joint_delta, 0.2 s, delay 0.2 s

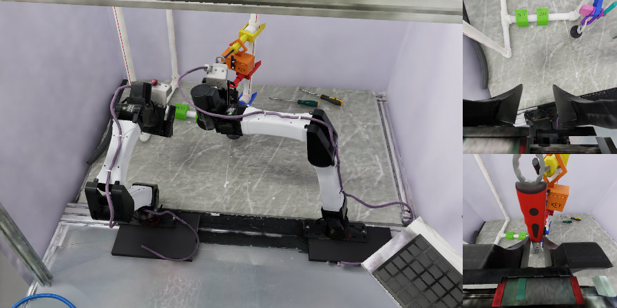R joints 75 107 98 -3 81 11, 272 84 346, 100 -10 -3, -10 -100 1, 28. L joints -2 44 58 -59 7 8, 201 277 232, 70 -16 -69, -23 -97 -1, 69. Camera -740 -45 1165, 67 7 -74, 9 -100 -1

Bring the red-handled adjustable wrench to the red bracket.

R499497501503495502472
